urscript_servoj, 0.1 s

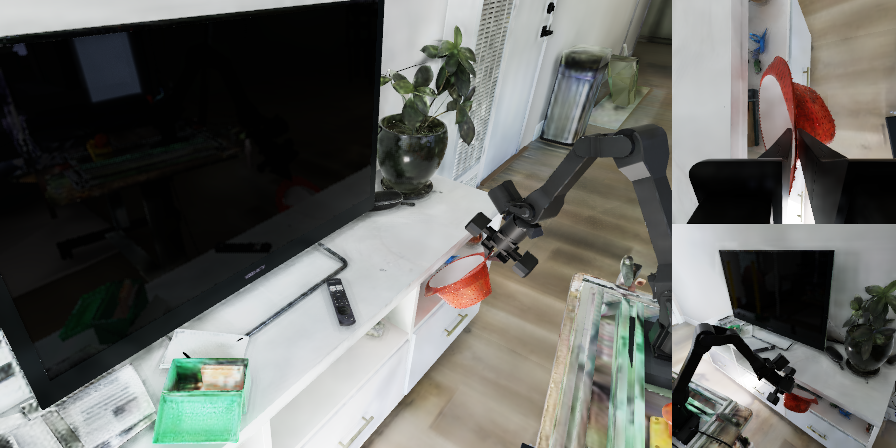R joints -42 130 61 7 6 67, 322 -312 240, 29 -40 -87, -87 26 -41, 3. Camera 345 737 944, 31 -79 -54, -93 -38 2
servoj([-0.7327, 2.2648, 1.0641, 0.1297, 0.1014, 1.1704])
rq_move(247)

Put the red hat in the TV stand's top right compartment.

servoj([-0.7366, 2.3192, 1.0626, 0.2280, 0.0856, 1.2107])
rq_move(255)
